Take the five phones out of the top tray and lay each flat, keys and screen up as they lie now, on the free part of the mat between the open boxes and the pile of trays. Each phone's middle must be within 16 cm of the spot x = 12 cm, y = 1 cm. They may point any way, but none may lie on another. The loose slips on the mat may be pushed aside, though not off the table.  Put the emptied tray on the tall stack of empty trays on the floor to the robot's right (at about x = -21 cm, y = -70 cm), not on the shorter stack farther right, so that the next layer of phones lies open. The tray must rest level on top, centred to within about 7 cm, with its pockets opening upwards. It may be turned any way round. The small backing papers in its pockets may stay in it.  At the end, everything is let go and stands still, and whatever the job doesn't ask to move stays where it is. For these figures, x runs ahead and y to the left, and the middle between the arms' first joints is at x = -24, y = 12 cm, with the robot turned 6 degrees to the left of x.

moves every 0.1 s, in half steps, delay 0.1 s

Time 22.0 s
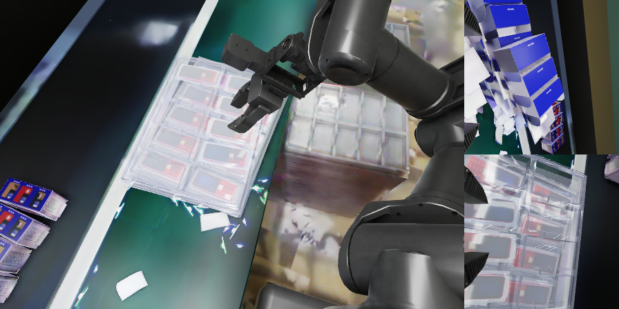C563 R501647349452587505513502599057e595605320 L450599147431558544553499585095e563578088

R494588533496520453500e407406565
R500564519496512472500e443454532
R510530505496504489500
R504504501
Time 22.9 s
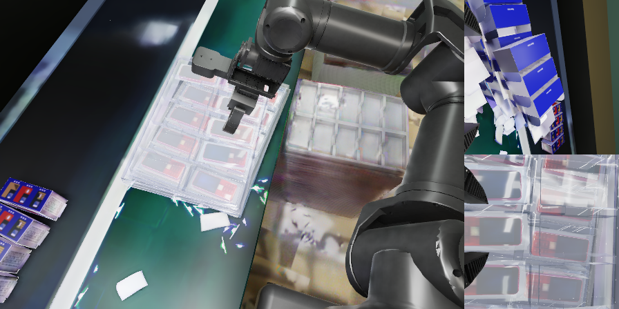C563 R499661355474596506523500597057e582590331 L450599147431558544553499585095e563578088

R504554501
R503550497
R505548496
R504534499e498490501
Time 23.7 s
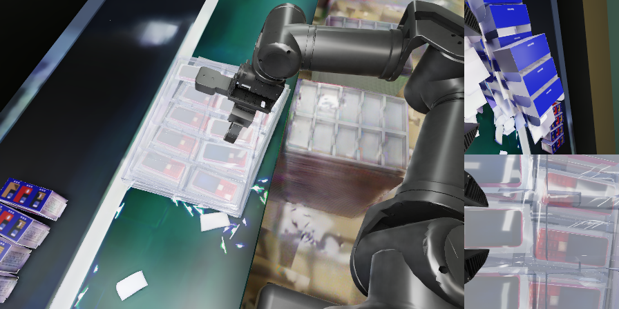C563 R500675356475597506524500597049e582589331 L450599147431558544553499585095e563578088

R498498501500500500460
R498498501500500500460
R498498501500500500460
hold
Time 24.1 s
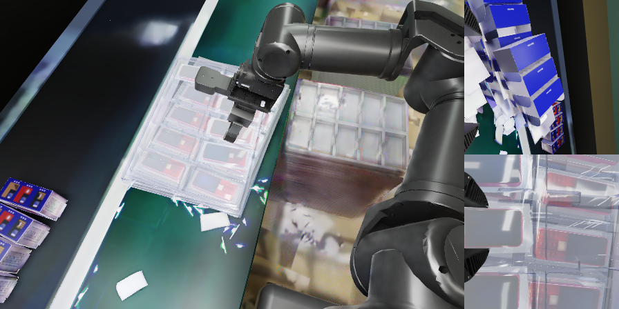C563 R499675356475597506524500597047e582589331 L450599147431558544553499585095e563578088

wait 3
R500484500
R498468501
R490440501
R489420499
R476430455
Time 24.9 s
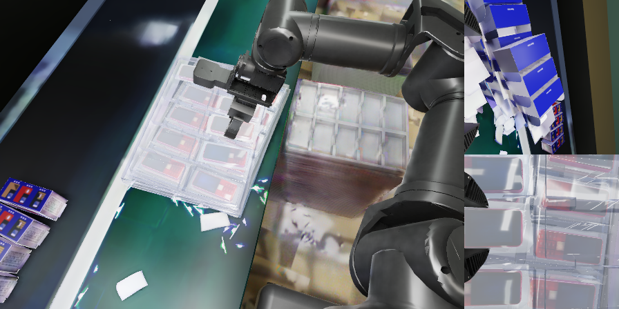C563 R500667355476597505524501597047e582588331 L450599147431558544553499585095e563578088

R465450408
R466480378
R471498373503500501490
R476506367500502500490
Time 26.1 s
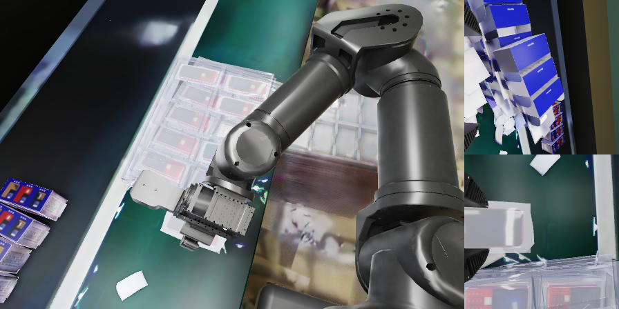C563 R480659283475596510534500594047e554586336 L450599147431558544553499585095e563578088

R479506364497502499490
R479508366499502498490
R477510367
R478542381500500500490e348510409
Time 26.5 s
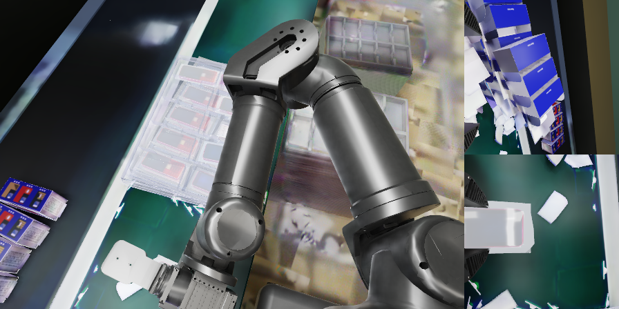C563 R475660256476597510537500593047e522589329 L450599147431558544553499585095e563578088

R477574398500502500490e374512403
R488602447
R496612480
R507596502e479524473
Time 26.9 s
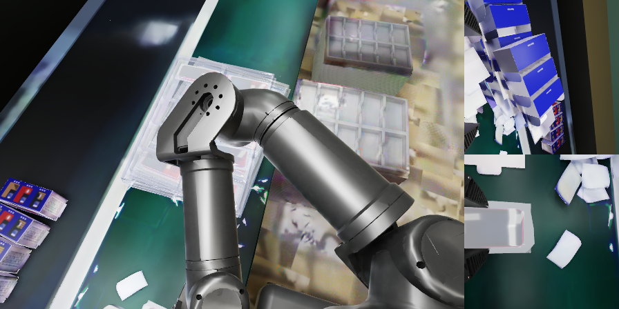C563 R470675238475596509537501593047e499593313 L450599147431558544553499585095e563578088

R507570502e480506477
R500540506
R499526504
R501514502
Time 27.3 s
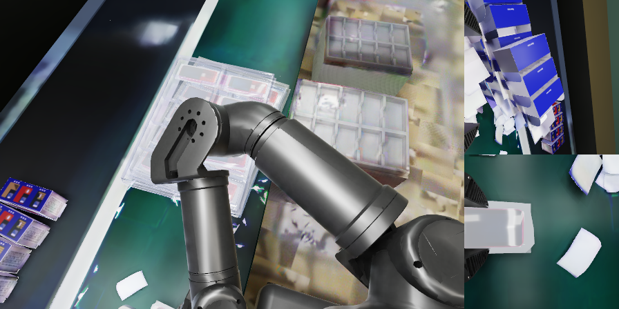C563 R471688239476597510538500593047e496597309 L450599147431558544553499585095e563578088

R501506502e495494497
Re495492497
hold
hold
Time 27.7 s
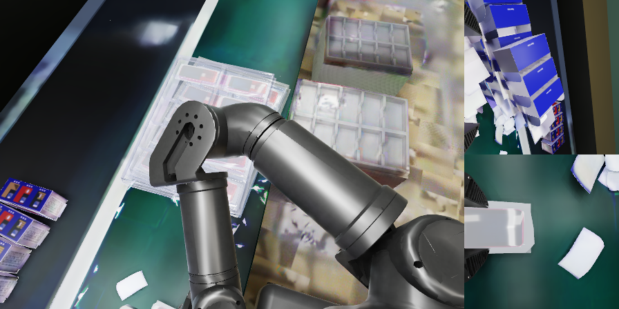C563 R471689239476597510538500593047e496597308 L450599147431558544553499585095e563578088

hold
R500500500500500500514
R500500500500500500511
R500500500500500500509
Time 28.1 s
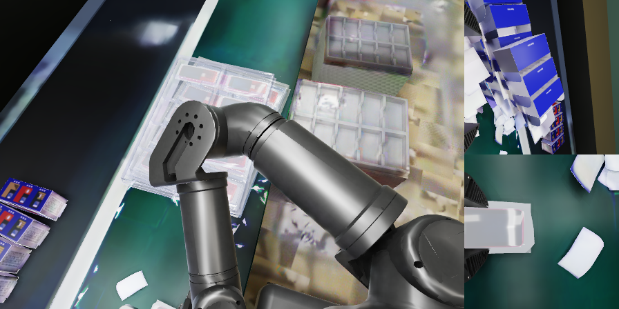C563 R471689239476597510538500593050e496596308 L450599147431558544553499585095e563578088

hold
hold
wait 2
R500474500
R500446500
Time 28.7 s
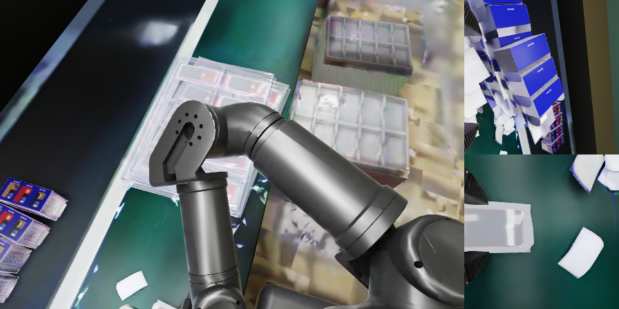C563 R472688239476597510538500593055e496595309 L450599147431558544553499585095e563578088

R497410509
R499388517e522416531
R506396555499498503500e561406561
R511414589499494504500
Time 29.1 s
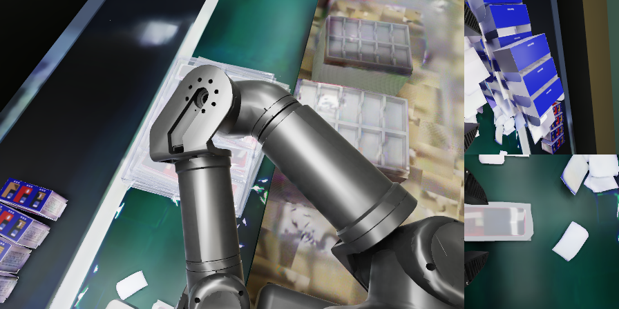C563 R473671242477597510537499593055e501585315 L450599147431558544553499585095e563578088

R522452619501496502500
R527478626499494503500
R531496633500494500500
R529498633500496500500e679522545
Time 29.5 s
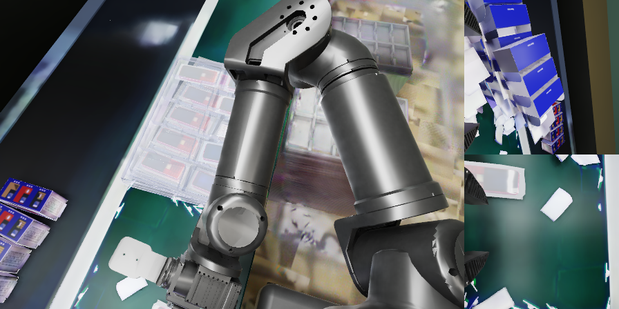C563 R478663265476597508531500595055e530577331 L450599147431558544553499585095e563578088

R525500635501496502500
R525500635501494502500
R525500635500496500500
R524500637501496502500
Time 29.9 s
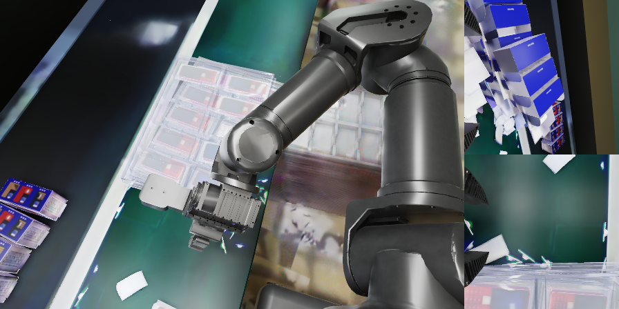C563 R484663288476597507525500597055e560584336 L450599147431558544553499585095e563578088

R522498638501496504500
R524498637501498502500
R525496635501498502500
R525496635
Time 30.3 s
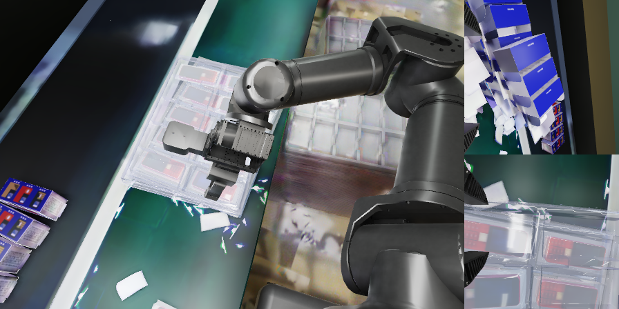C563 R491664317475597505519500598055e577594332 L450599147431558544553499585095e563578088

R522496611
R517496587
R508498546e502494499
R502496518e503490501
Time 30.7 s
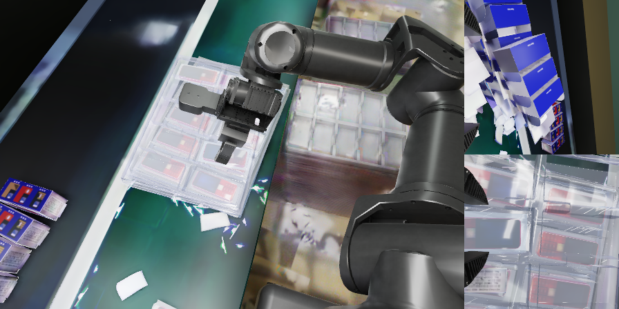C563 R495663337474597505519500598055e580597331 L450599147431558544553499585095e563578088

R504500505
hold
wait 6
R499524498
R501548496
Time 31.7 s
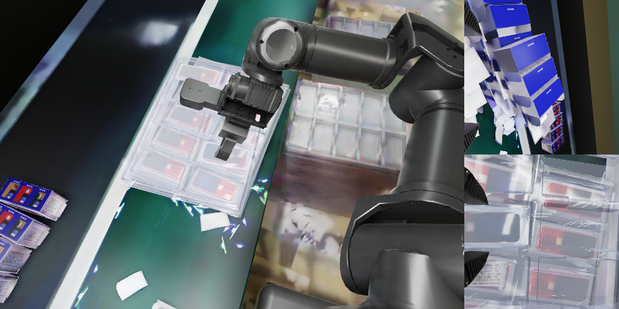C563 R495663338474596505520500598055e580596331 L450599147431558544553499585095e563578088

R503554491
R500546494
R499530496e501490502
R501518496e501486502
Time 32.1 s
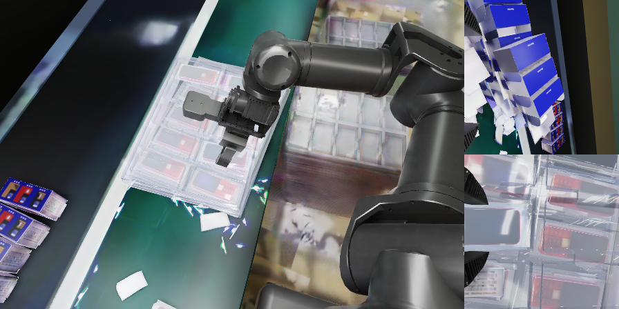C563 R495672338474596506520499598055e581598330 L450599147431558544553499585095e563578088

R502508499499500498460
R499502498500500500460
R497498499500500500460
R498498501500500500460
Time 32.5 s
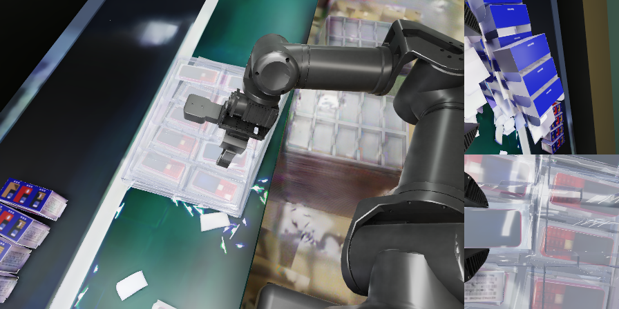C563 R495675338475597505520500598047e581596330 L450599147431558544553499585095e563578088

R498500501500500500460
R498500501500500500460
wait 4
R499484498
R497466497
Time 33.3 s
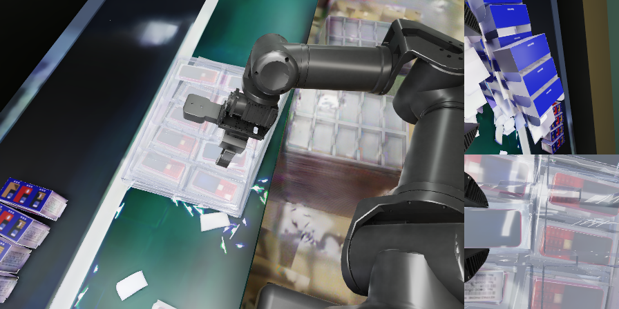C563 R495674338475597505520500598047e581596331 L450599147431558544553499585095e563578088

R491436497
R487416493
R483432445
R481458397
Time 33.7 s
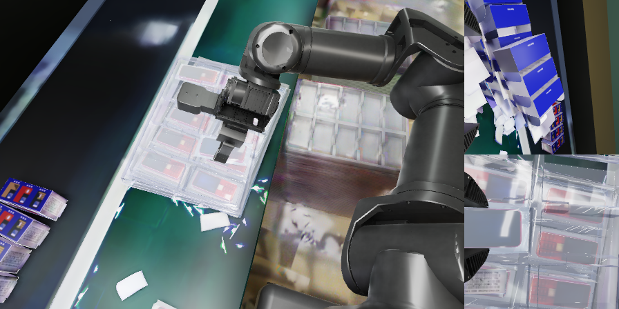C563 R493662334475597505521500598047e580593332 L450599147431558544553499585095e563578088

R487488364500502500490
R488500361500504500490
R493508356499504498490
R491508356499506498490
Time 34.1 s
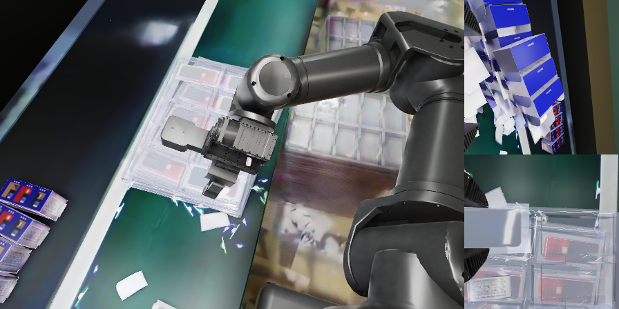C563 R490658313474596507525500597047e578591332 L450599147431558544553499585095e563578088

R494508353499506498490
R497506354499506498490
R497508354499506496490
R495510357499506496490
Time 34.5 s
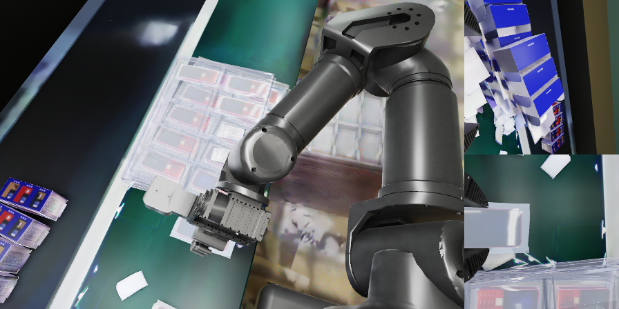C563 R485659281474596509533500594047e557585335 L450599147431558544553499585095e563578088

R498542371499504498490e305496464
R500570385499504498490e311534439
R508602426
R508618466
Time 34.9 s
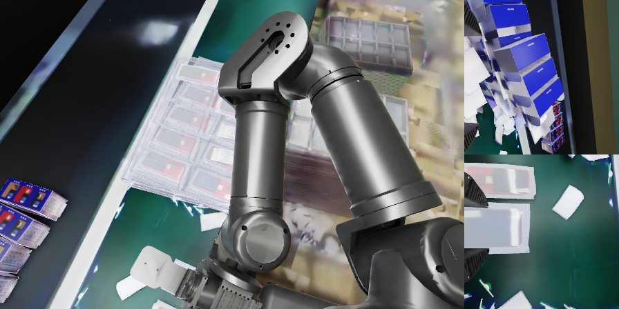C563 R483668256474596509538501593047e521584329 L450599147431558544553499585095e563578088

R511602495
R510576499
R505546503e481514485
R505530503e484502488
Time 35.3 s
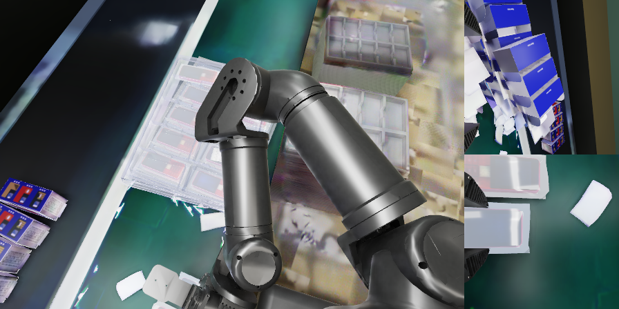C563 R484686254476597509538501593047e512593324 L450599147431558544553499585095e563578088

R501510502
hold
hold
hold
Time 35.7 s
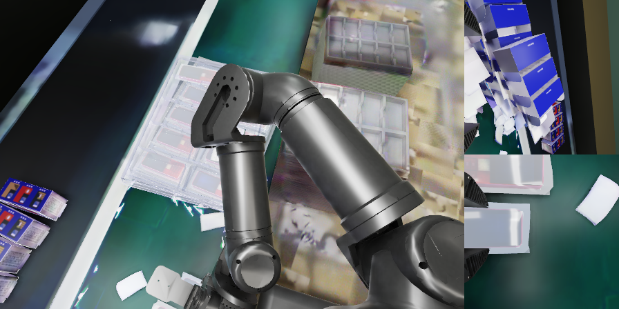C563 R484689254476597510538500593047e510594322 L450599147431558544553499585095e563578088

R498500501500500500514
R498500501500500500511
R498500501500500500509
hold
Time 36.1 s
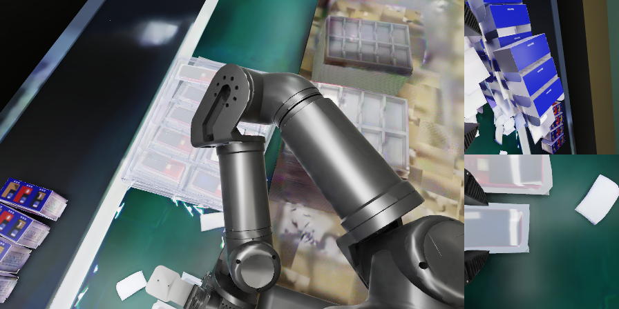C563 R484689254476597510538500593054e510593323 L450599147431558544553499585095e563578088

hold
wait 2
R500470500
R500442500
R499406511
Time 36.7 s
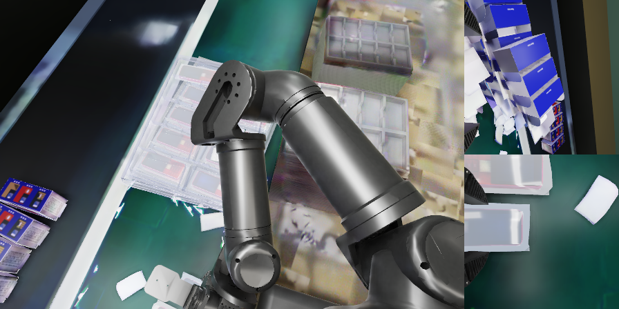C563 R484687254477597510538500593055e511592323 L450599147431558544553499585095e563578088

R501384523
R504396566
R509420602499498504500
R517458629501500502500e715506546
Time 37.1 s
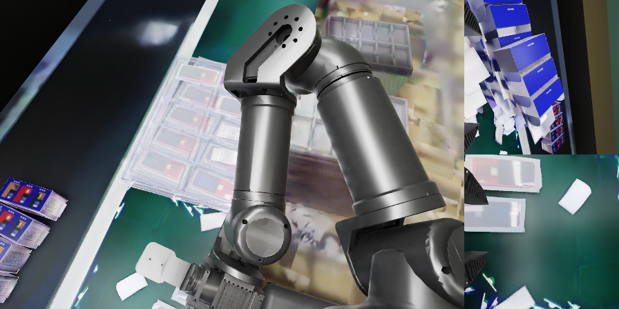C563 R486668260477597509536500593055e525581331 L450599147431558544553499585095e563578088

R517484635
R519498641499500503500
R519500641
R517500641501500502500
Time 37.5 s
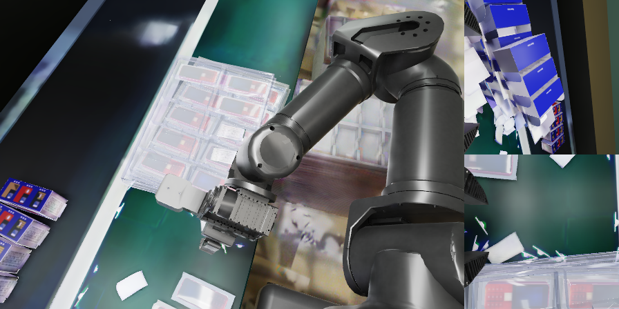C563 R491663290477597508533500594055e569589335 L450599147431558544553499585095e563578088

R517498643
R518498645501500502500
R518498645501498502500
R520498645
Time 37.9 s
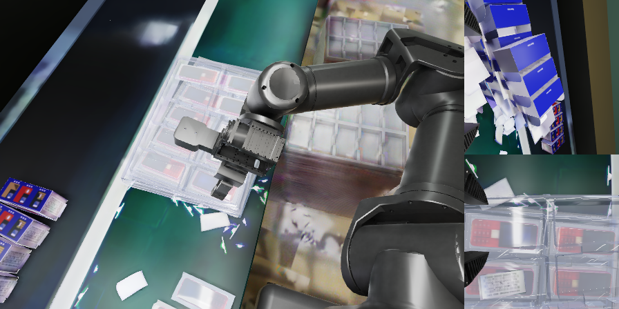C563 R495663318476597507530500596055e583597330 L450599147431558544553499585095e563578088

R522498644501500502500
R522500644
R521498642500500500500e486490509
R519498634e492470509
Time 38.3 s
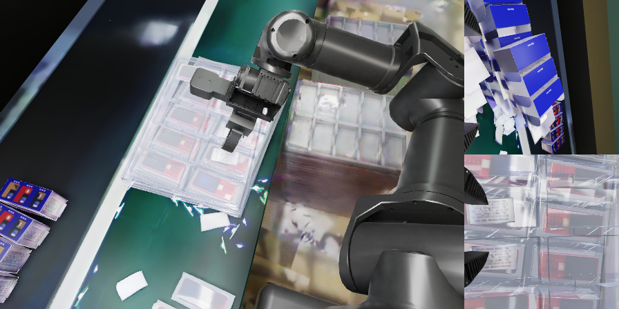C563 R500663347475597507528500596055e582599330 L450599147431558544553499585095e563578088

R523496642
R526498632
R525496620e494458508
R517498574e497468505
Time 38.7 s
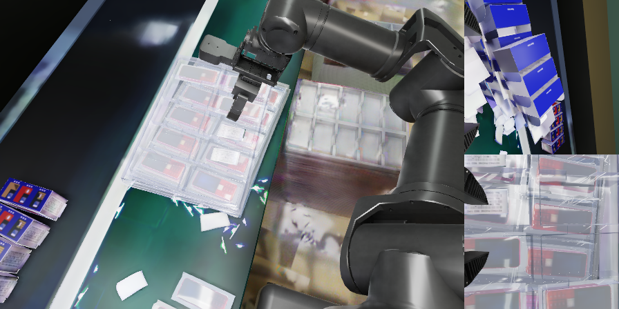C563 R502663366475596507528501596055e581595331 L450599147431558544553499585095e563578088

R513504521
R504504499
hold
hold
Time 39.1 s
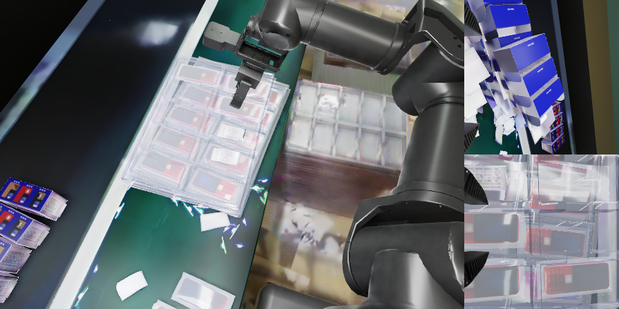C563 R504663375475597507528500596055e580591332 L450599147431558544553499585095e563578088

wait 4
R502524499
R502548499
R507558496
R510552497
R508534498
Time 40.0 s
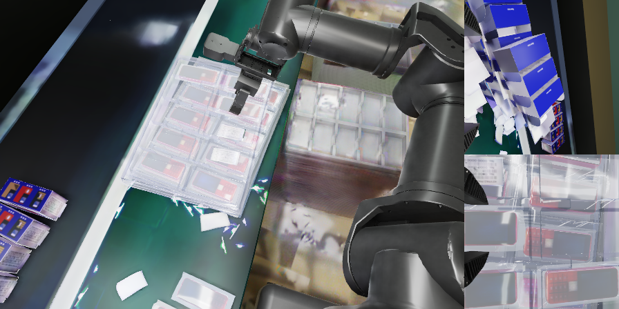C563 R503671375475596508527500596055e580592331 L450599147431558544553499585095e563578088

R508522498
R504510501500502500460
R504506501500502500460
R504504499498502501460
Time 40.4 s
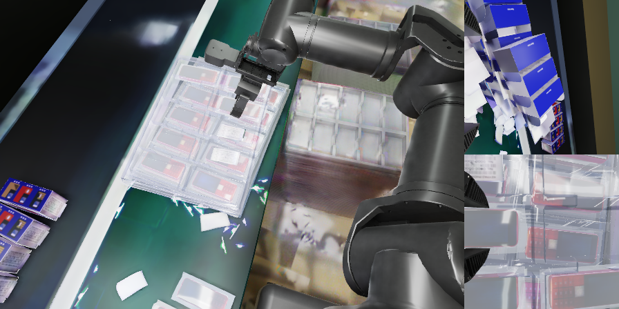C563 R504674375475597508527499596047e580593331 L450599147431558544553499585095e563578088

R504502499498502501460
R504502499498500501460
R502504499500500500460
R502504499
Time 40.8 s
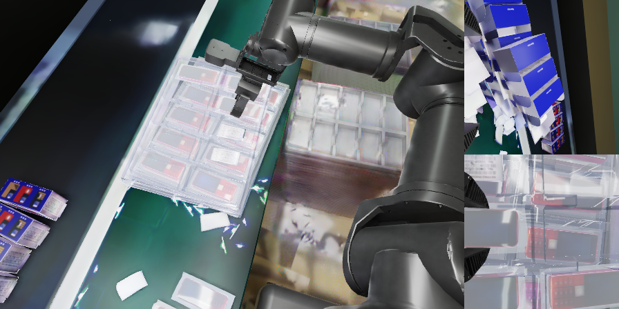C563 R504674375475596507527500596046e580593331 L450599147431558544553499585095e563578088

hold
hold
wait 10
R503484501
R501468502
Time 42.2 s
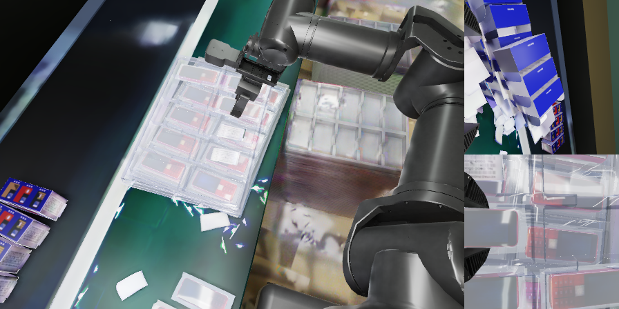C563 R504674375475597507528500596046e580593331 L450599147431558544553499585095e563578088

R490434503
R484412501
R453424456
R432450408
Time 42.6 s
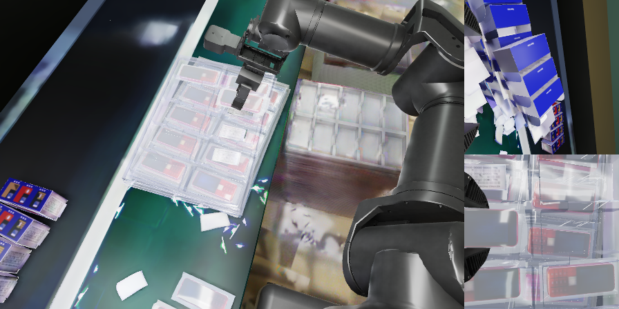C563 R504663373476597507529500596046e579591332 L450599147431558544553499585095e563578088

R424474383
R425488381501502502490e470476511
R425498373e468472510
R429504365499504498490
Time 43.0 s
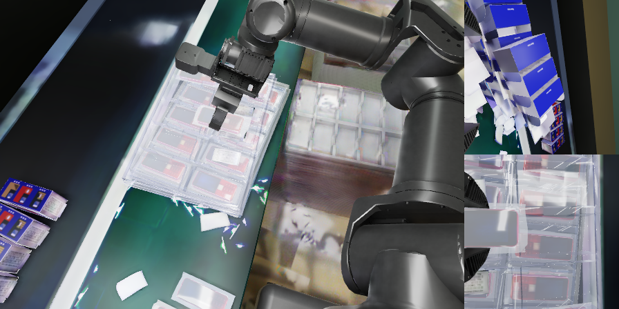C563 R489658352474596508530500596046e574589334 L450599147431558544553499585095e563578088

R434506370
R436506375499502498490
R435506372
R435506372501500497490
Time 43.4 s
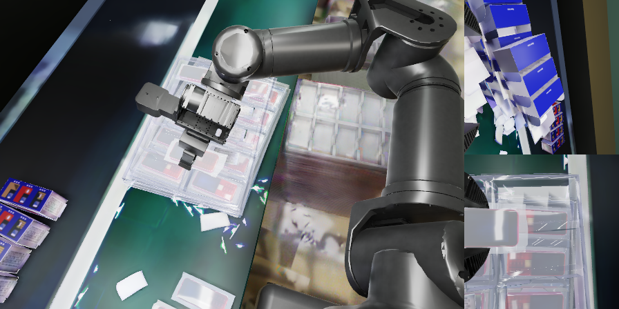C563 R475659326475596508534501594046e564585336 L450599147431558544553499585095e563578088

R435504372501502497490
R435504372
R437506371500500500490
R435506372500502500490
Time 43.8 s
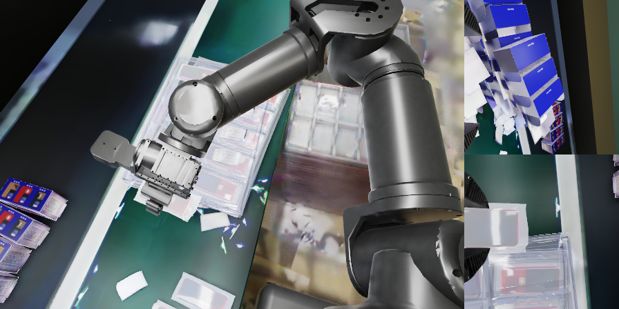C563 R461659301476597510537500593046e544580335 L450599147431558544553499585095e563578088

R440534380
R443560392
R466596431
R483616465
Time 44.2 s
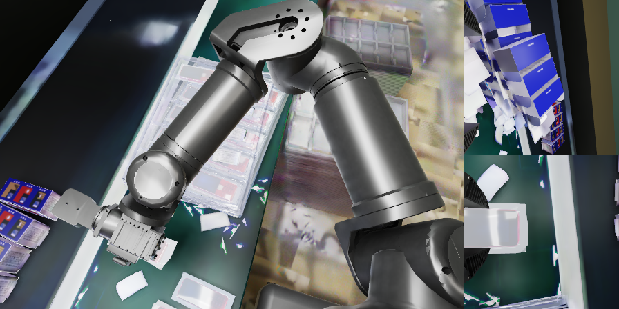C563 R449668279476596510538500593046e521579329 L450599147431558544553499585095e563578088

R499602490
R502576493
R497544497
R501528496
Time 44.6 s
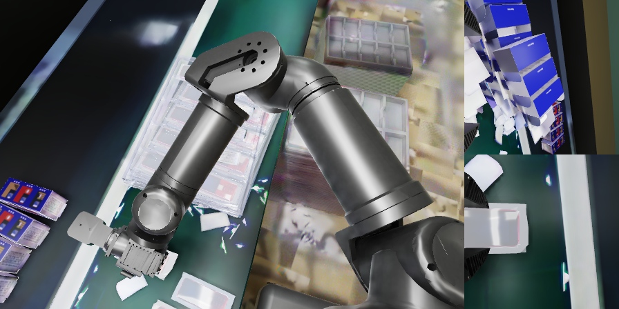C563 R448686276476597510538500593046e514586326 L450599147431558544553499585095e563578088

R496510495
R496504495
R494500495
R496498495
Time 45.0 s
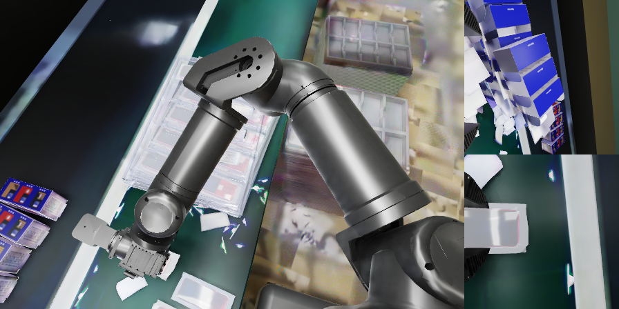C563 R448688276477597510538500593046e514588325 L450599147431558544553499585095e563578088

R496498495
R497498497
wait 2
R499500498500502500514
R499500498500502500509
R502500499500500500507
hold
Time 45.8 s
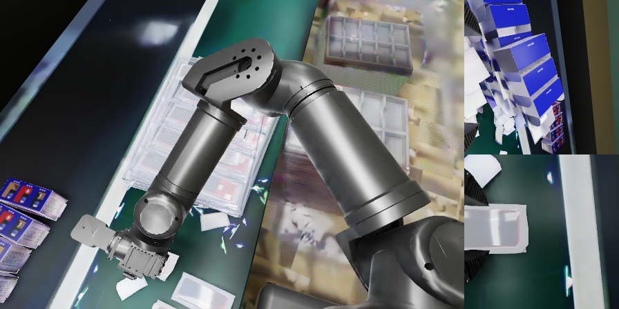C563 R448688276476597510538500593053e513588325 L450599147431558544553499585095e563578088

hold
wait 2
R501472502
R501444502
R497404509
